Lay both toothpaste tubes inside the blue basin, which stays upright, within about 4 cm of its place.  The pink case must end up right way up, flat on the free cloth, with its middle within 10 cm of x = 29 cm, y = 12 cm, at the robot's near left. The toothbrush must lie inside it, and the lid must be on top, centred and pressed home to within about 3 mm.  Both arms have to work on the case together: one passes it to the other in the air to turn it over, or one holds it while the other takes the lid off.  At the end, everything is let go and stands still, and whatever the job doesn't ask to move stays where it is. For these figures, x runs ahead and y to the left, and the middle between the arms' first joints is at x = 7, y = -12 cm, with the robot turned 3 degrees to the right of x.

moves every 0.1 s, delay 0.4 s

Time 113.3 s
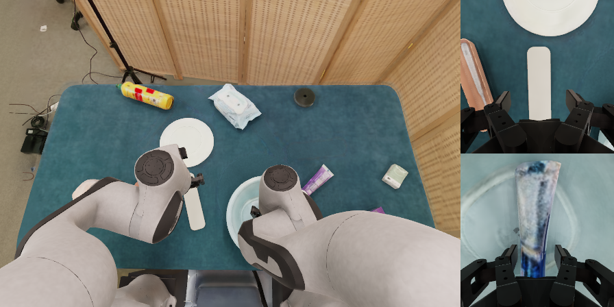C568 R530708272509598482596487477048e551551220 L462690296497599513596499527072e441551207

R516433510507508503527 L505500499
R532452521509515503525 L504500499
R547470531510522504514 L503501500
R559485541510527503500 L502501500
R566494548509529503500 L501502499
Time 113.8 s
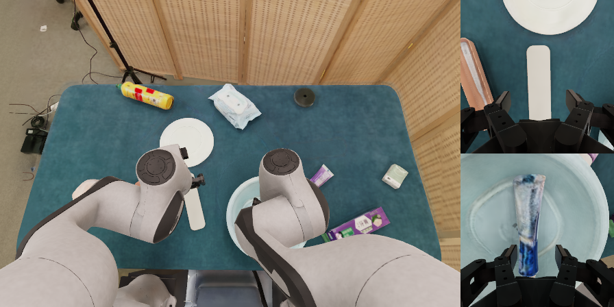C568 R533690276512598483595484473061e554550206 L462690296496599512596500526072e442551206

R564500551509529503500
R560505552508528503500
R547518544506523503500
R535529536504518503500
R518540522501511502500
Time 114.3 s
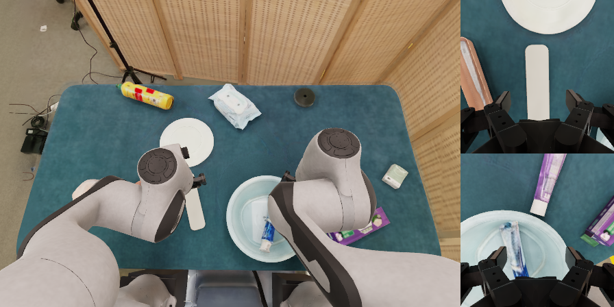C568 R554681292505600495582493443075e555551199 L463690296497599512596500527072e442551206

R506547512500506501500
R499540506
R497531503
R498516502
R498505503
